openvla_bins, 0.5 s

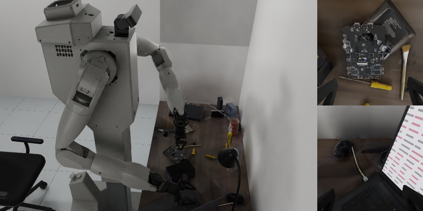R 175 452 1499, 93 35 11, -11 56 -82, 89. L 127 234 1832, 0 83 56, -5 -56 83, 89. Base. Camera 1334, 0 -83 -56

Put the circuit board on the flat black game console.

128 128 128 128 128 128 252 130 142 131 130 126 126 252 128 128 128
